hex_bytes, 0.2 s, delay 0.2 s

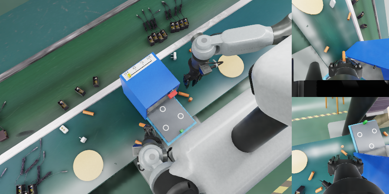R 239 1139 396, 1 98 -20, -91 -8 -40, 36. L 19 1136 187, -8 85 53, -8 -53 84, 16. Camera 1242, 1 96 28, 100 -1 0

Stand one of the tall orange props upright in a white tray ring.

7FF81D84F83376666A9837948367B5827780658FC8
